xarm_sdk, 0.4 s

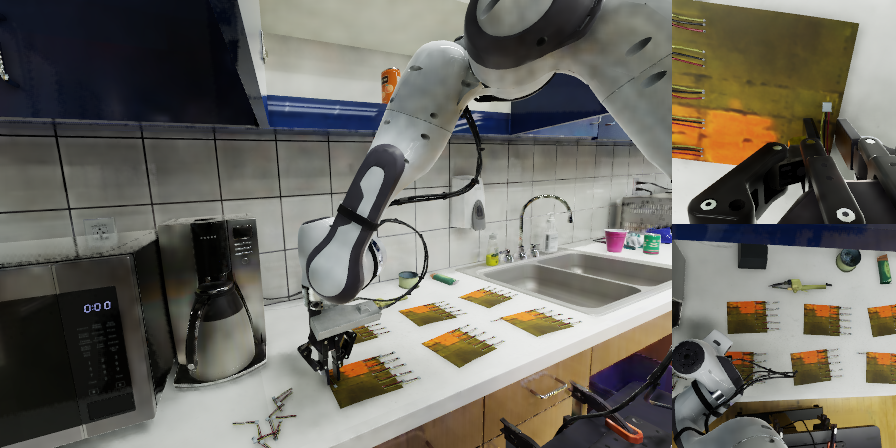R 465 296 18, -2 -2 -100, -7 100 -2, 20. Camera -46 487 424, 91 -39 -13, -40 -91 -5
arm.set_servo_cartesian([465.0, 296.1, 17.6, -178.8, -1.5, -175.8])
arm.set_gripper_position(193)

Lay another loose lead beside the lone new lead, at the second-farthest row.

arm.set_servo_cartesian([466.5, 298.1, 8.7, -179.9, -0.3, -175.6])
arm.set_gripper_position(195)
